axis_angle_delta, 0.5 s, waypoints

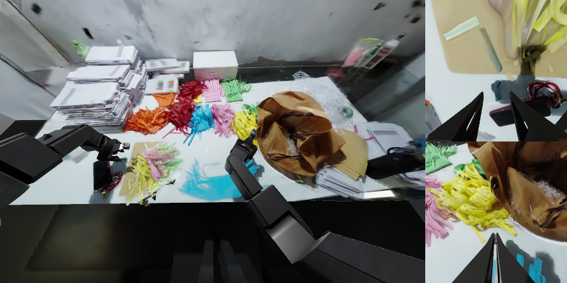R 518 -166 73, 61 -48 -64, -60 -80 3, 4. L 465 525 44, 0 -4 -100, -99 -13 0, 50. Base. Camera 218 27 641, 49 0 -87, 0 -100 0

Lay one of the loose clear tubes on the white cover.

right position: -0.6 13.4 -1.4; rotation: 0.07 0.07 1.00 24.0; gripper: 0.0
left position: 0.0 0.0 0.0; gripper: 5.0
